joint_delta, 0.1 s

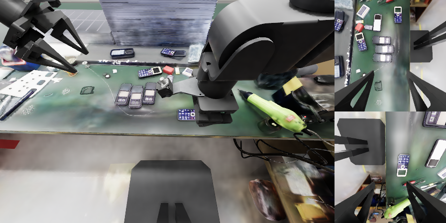R joints -92 28 92 -134 -91 -15 88, 359 -62 142, 1 0 -100, 100 2 1, 75. L joints 75 -64 -62 99 108 -55 -88, 476 258 212, 0 -47 -88, -100 1 0, 75. Torso joints 120. Base. Camera 219 24 382, 50 0 -87, 0 -100 -1

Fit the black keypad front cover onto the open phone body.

R500500500500500500500501 L500500500500500500500501 B510499500
